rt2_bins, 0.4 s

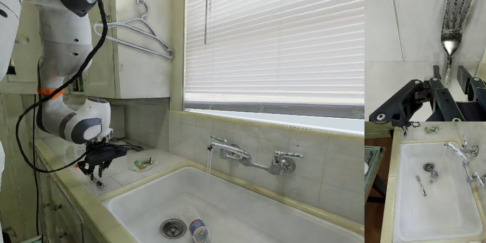R 261 432 201, -1 32 -95, -99 -14 -3, 26. Camera 130 -351 567, 59 79 -18, 80 -60 1

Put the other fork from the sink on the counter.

0 138 102 143 108 125 145 176
